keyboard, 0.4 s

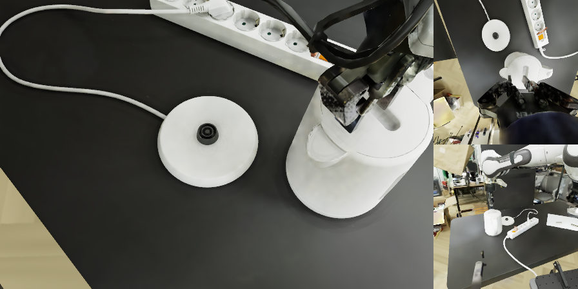R 133 340 206, 0 100 0, 81 0 59, 38. Camera 539, 0 90 44, 100 0 0

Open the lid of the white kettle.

> f7 z13
